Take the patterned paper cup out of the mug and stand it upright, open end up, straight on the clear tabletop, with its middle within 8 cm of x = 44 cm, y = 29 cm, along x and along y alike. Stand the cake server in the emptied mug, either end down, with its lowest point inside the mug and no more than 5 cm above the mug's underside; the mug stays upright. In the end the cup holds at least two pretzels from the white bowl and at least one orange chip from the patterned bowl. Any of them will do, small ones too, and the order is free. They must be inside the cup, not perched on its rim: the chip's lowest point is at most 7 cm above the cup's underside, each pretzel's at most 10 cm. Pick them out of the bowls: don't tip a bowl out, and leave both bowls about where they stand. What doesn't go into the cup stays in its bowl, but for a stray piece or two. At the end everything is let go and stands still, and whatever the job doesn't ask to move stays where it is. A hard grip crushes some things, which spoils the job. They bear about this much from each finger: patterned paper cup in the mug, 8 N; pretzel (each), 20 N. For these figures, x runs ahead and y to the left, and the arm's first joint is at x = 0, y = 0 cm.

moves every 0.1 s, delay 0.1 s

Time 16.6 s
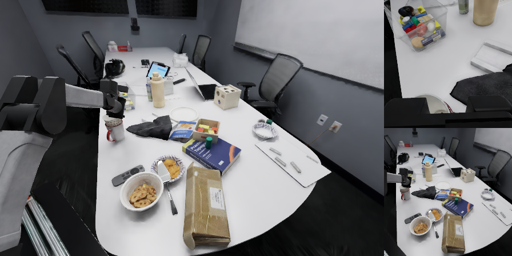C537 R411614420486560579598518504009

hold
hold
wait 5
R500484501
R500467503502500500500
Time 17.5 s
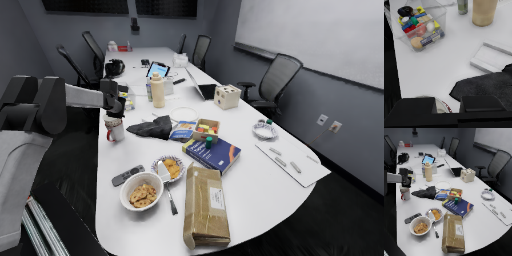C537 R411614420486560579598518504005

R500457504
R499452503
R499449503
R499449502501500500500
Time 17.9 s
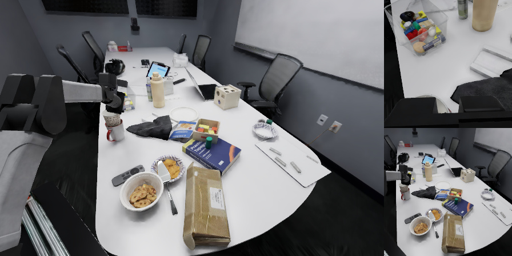C537 R411606422486560579598518504003

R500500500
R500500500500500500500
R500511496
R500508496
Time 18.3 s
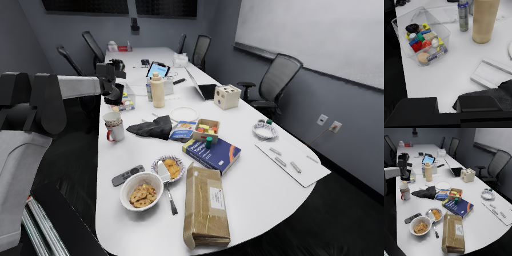C537 R411598425486556581598518505002

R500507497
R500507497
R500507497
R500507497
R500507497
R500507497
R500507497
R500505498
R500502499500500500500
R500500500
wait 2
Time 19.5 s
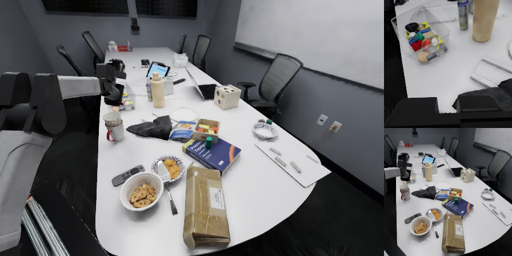C537 R411599425486557581598518504002

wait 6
R500501500500500500540
R500504500499500500540
R500509499498500500530
R500514498497500500509
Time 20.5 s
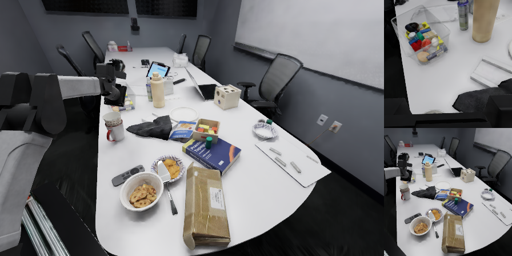C537 R411599425486557581598518504041

R499522496495499500500
R499529494494499500500
R499533493493499499500
R499532492492499499500
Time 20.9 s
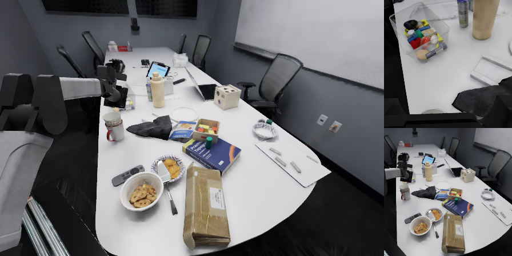C537 R411602424486559580598518504045

R499526493494499500500
R499523493494499500500
R500519494495499500500
R499519494495498500500
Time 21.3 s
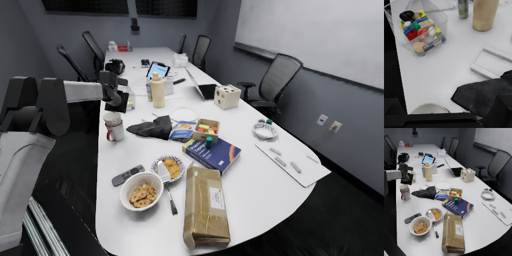C537 R411607423486562577598518503045

R500519493495498500500
R499520493495498500500
R499520493495498499500
R499520493494498499500
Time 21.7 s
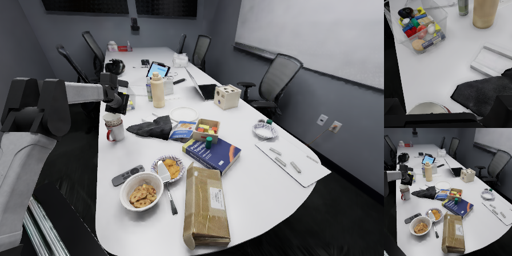C537 R411609423486563576598518503045

R500519493495498499500
R500516493495498500500
R500510495497499500500
R499508496
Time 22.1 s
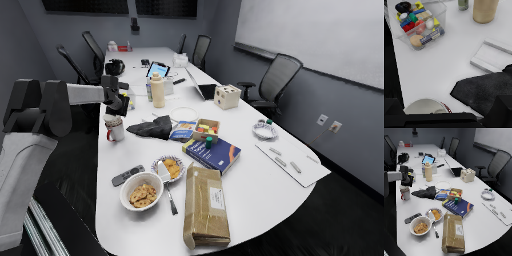C537 R411612422486565575598518503045

R499508496
R500508496
R500508496
R499507497
R500506498
R500504499
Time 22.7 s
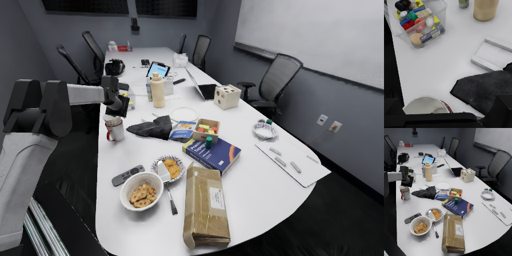C537 R411613421485566574598518503045

hold
hold
R500497502
R501496502
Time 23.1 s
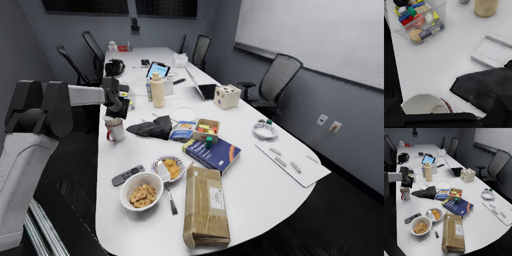C537 R411615420485567573598518503045

R501496502
R500496502
R500496502
R500497502
R500497502
R501497502501500500473
R500497502501500500473
R500497502501500500484
R500497502501500500506
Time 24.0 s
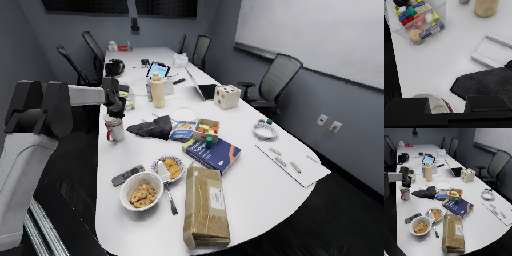C537 R411615420485567573598518503015

R500497501
R500498501
R500498501
R500498501
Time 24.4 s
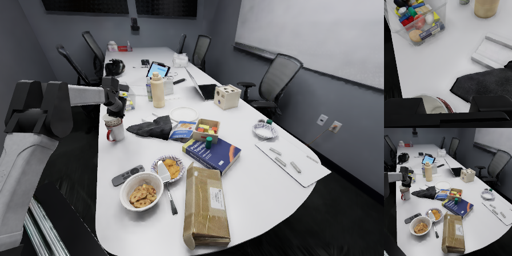C537 R411615420485567573598518504018

hold
hold
hold
hold
R500498501
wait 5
R500499500500500500488
R500499500500500500488
hold
hold
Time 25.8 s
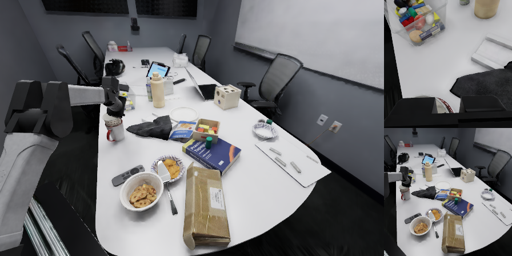C537 R411615421485567573598518504004

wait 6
R500493501501500500500
R500485502502500500500
R500483502
R500482501
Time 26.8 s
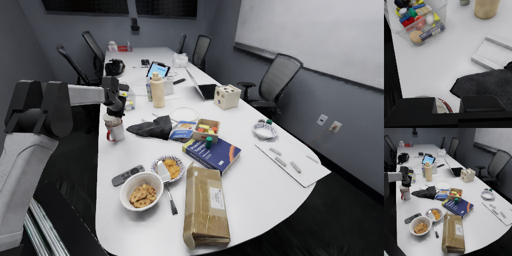C537 R411614421485567573598518504004

R500483500
R500483499
R500482499
R500482498
R500482498
R500482498
R500482498
R500483498
R500482498
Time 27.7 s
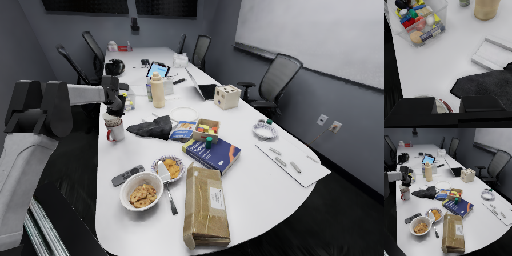C537 R411613421485567573598518504004

R500484498
R500491498
R500501497
R500510497
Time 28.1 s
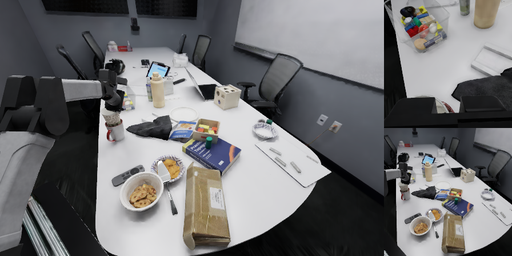C537 R411606421485564575598518505005

R500512497
R500508499
R500506500
R500506500
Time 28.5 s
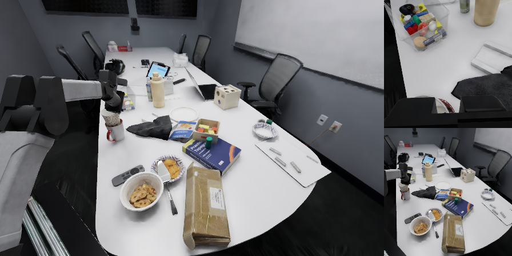C537 R411607420485565574598518504005

R500505500
R500505500
R500505500
R500505500
R500494500501500500500
R500483500502500500500
R500479500
R500475499
R500471498
R500467497
R500462497503500500500
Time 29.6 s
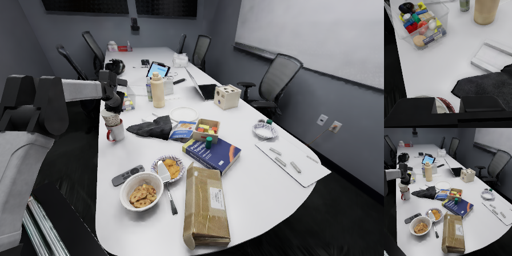C537 R411608420485566574598518504005

R500459497504500500500
R500459497504500500500
R500461497504500500500
R500465495
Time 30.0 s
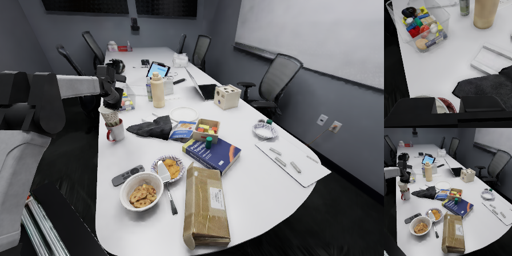C537 R411602419485565575598518504005

R500467494
R501468492
R500467492
R500466492
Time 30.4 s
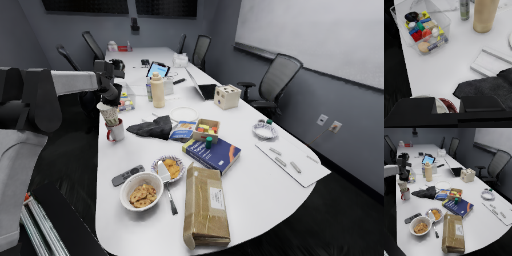C537 R411597418485564575598518505005

R500465492
R500465493
R500465494503500500500
R500467495503500500500
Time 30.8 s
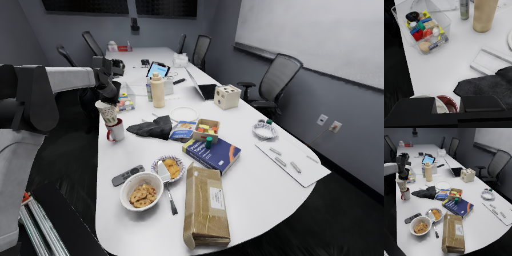C537 R411594417485565575598518504005

R500469495503500500500
R500473496
R500476496
R500478497
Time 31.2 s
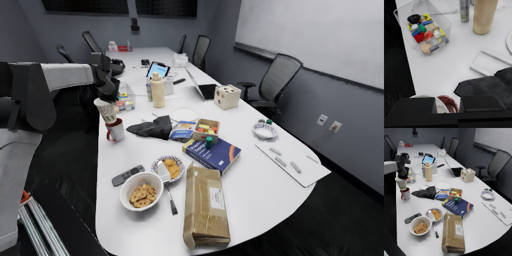C537 R411591416485564575598518504005

R500479497
R500478497
R500478498
R500479498
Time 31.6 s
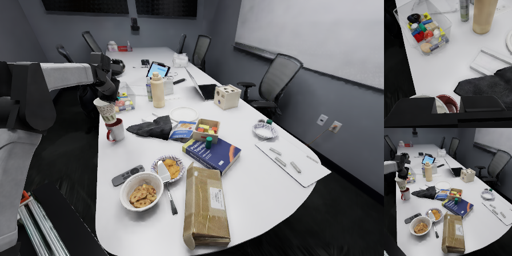C537 R411590415485565575598518504005

R500483500
R500490501
R500498501
R500503501
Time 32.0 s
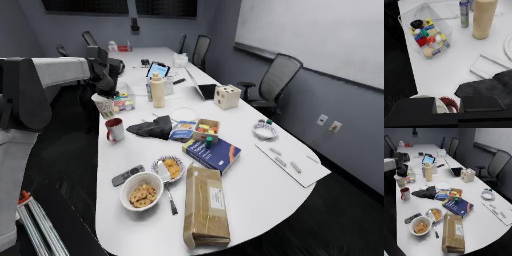C537 R411585415485563577598518505005

R500504500
R500503501
R500503501
R500503501
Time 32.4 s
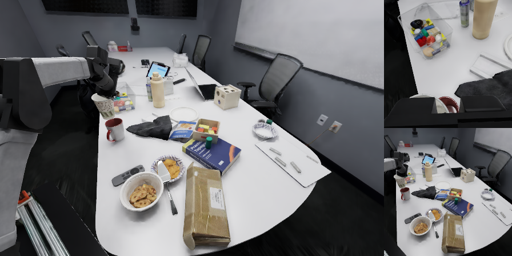C537 R411585415485563576598518505005

R500504501
R500504500
R500504501
R500504501
R516503501500503500500
R531504501500505500500
R538504500500507500500
R549506497500509500500
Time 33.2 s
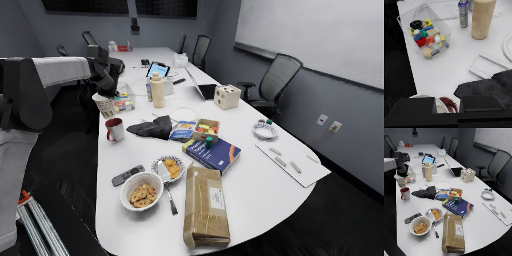C537 R413585415486563577598518503005

R552508494499509500500
R550508491499509500500
R534500493501506499500
R523502485502504499500
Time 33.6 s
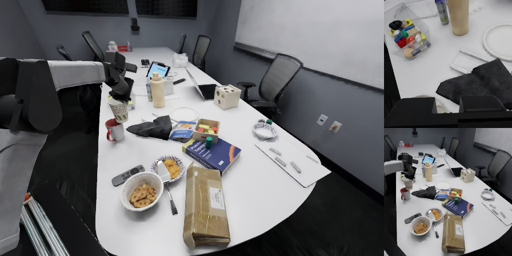C537 R429590413493565575598518493005

R516505477502503498500
R516509470502503498500
R514502481504502498500
R515502484505502497500
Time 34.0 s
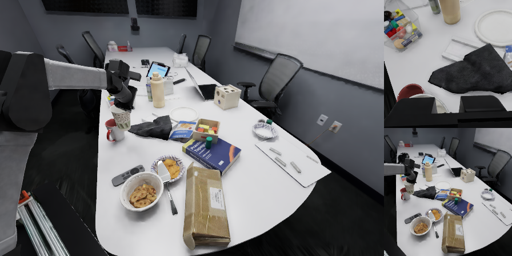C537 R432596404495569572598518489005

R513503484505502497500
R509508477503501497500
R507510475503501497500
R509511475503501496500
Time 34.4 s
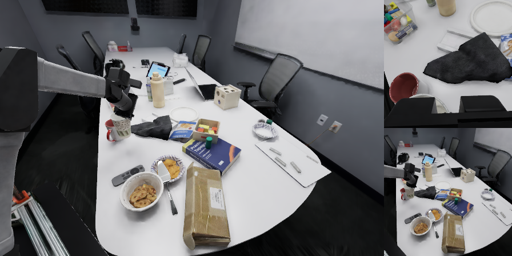C537 R434601396496570571598518488005

R511511474503501496500
R512511475503502496500
R512511476504502496500
R511515480504502496500
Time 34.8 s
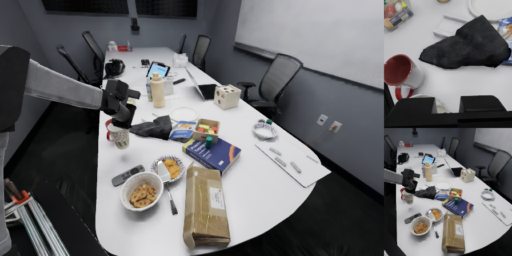C537 R434608386497572569598516487005

R510517484504501496500
R510516489504501497500
R510513492504501497500
R509505497504501497500
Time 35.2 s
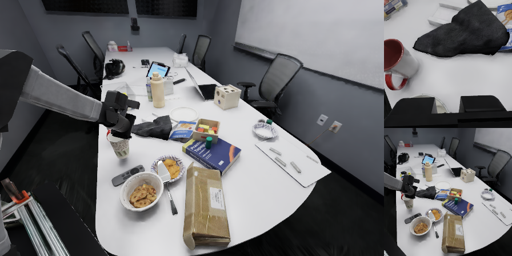C537 R435616379498573569598515486005

R508506499504501497500
R507508499503501497500
R507512497502501498500
R506515496
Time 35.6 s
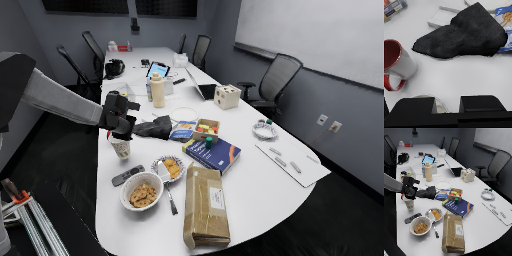C537 R436616380499570571598515487005

R506517495
R506520494
R506524492
R506523492
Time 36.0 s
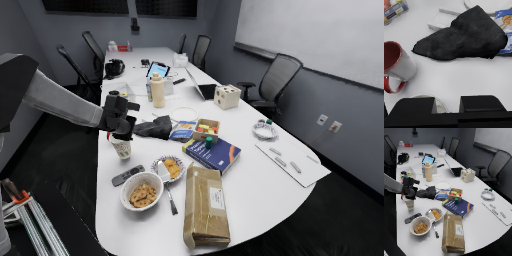C537 R436617380499569573598514487005

R506519492
R506515493
R506513493
R506513493
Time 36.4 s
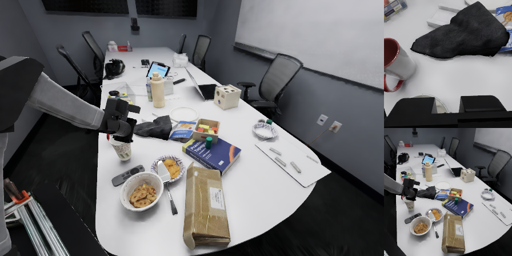C537 R436619380499569572598515487005

R506514492
R505513493
R503509495
R501503499
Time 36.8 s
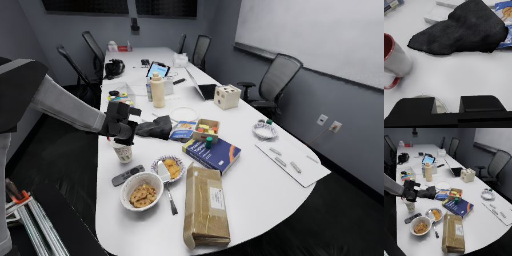C537 R437622378500570571598514486005

R500498501
R500497502
R500498501
hold
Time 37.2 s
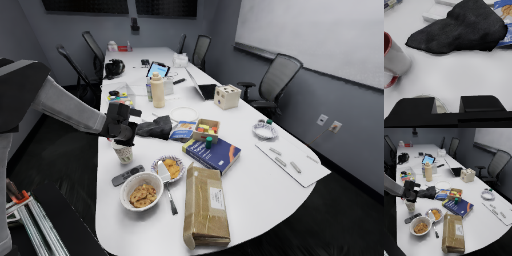C537 R437623378501570571598513486005

hold
R500499500500500500519
R500499501500500500519
R500499500500500500511
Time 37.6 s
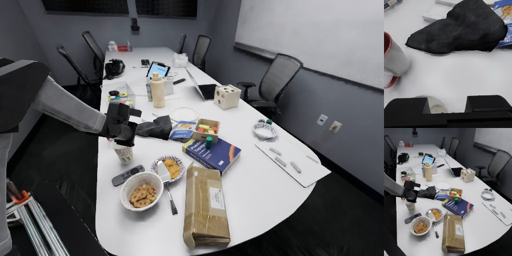C537 R437623378501570571598513486019

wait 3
R500480498502500500500
R499461495503500499500
R506452485502509503500
R512449478501518506500
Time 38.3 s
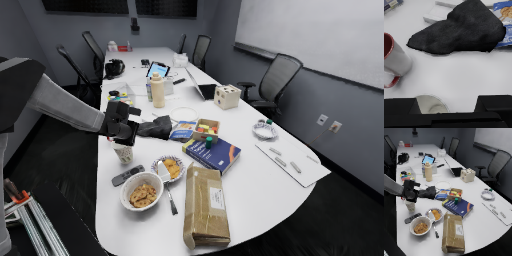C537 R437619377501570572598513486025

R520469472497529511500
R524493466492536515500
R524510462489540518500
R523515460488542519500
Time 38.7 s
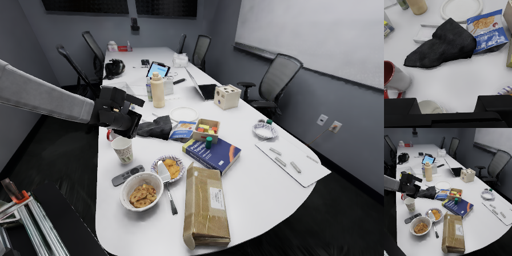C537 R443606373514568572591521463025

R523509462490543519500
R524501465492543518500
R524497467494543517500
R525495469495544516500
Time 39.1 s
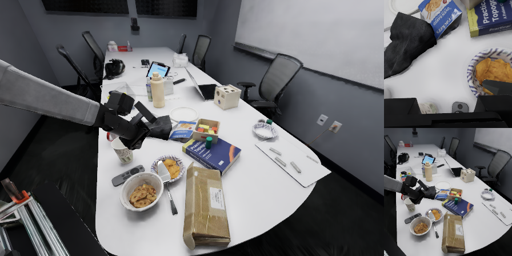C537 R451611362528579555564528429025

R525493471496544515500
R525491474497544515500
R526492474498544515500
R526494473498543515500
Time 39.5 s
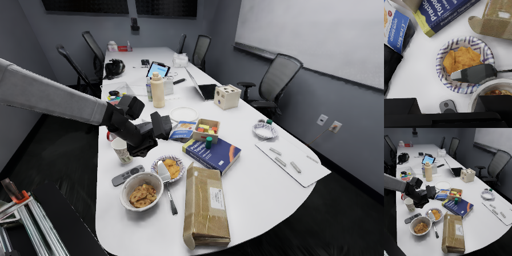C537 R459612353535586537525529408025

R526499471498543515500
R525503470497543515500
R524509469497543515500
R524514469496543515500
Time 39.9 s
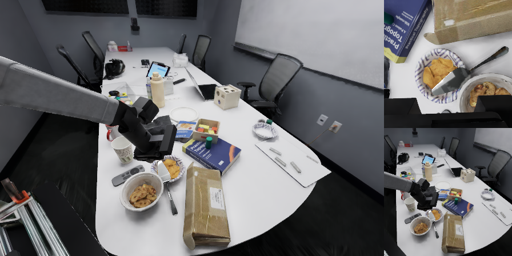C537 R468611345536591520482528406025

R524519468496543516500
R524520469496543516500
R525519470497543516500
R524518472498542516500
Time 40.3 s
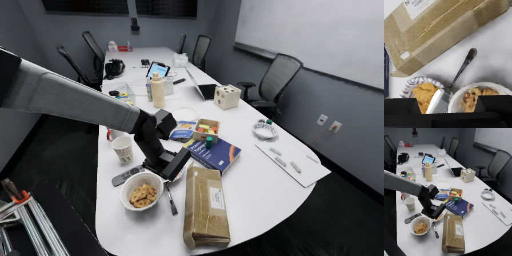C537 R478617335528596502441519422025

R522517474499541515500
R520517475499540515500
R510510485500529511500
R502505495500517507500
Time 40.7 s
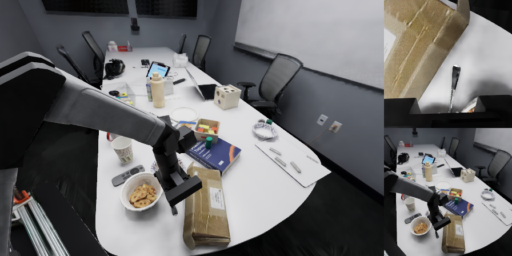C537 R487623326515598491413509451025

R496499502501508504500
R495498505501504503500
R496498505501503503500
R496498505501502502500
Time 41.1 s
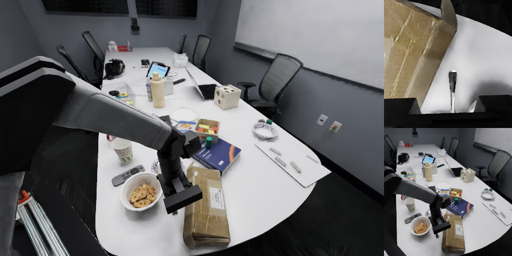C537 R488623324511599489409505460025

R497499505
R497501503
R498502501
hold
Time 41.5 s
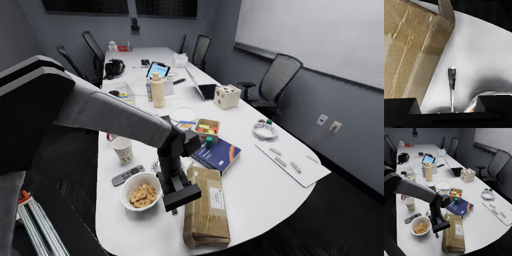C537 R487623325509599490408505461025

hold
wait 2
R499512499499500502500
R498524497497501503500
R497534497496501504500
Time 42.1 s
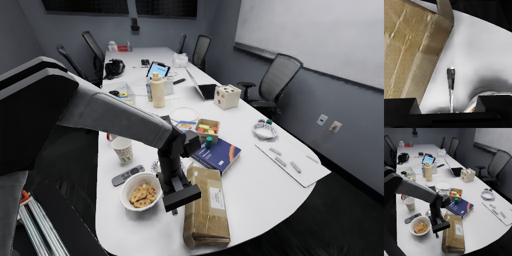C537 R487624325508599489408503461025

R499535498497501503500
R501525500
R504519503501500499500
R505515504
